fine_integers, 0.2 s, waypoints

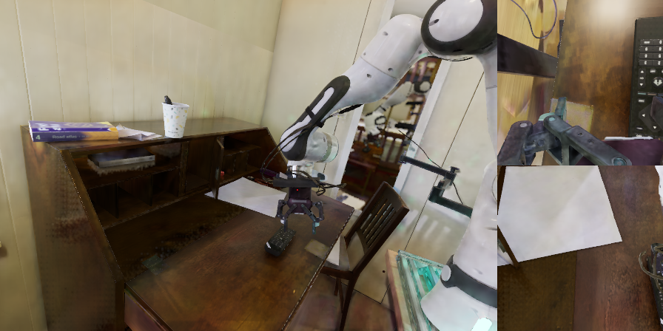R 389 -117 45, -27 36 -89, 96 -1 -30, 88. Camera 341 588 474, 33 -89 -32, -91 -39 16
38862,-11749,4530,-19546,-18257,-672,8780

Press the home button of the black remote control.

39596,-9096,5497,-19871,-18173,-624,8780
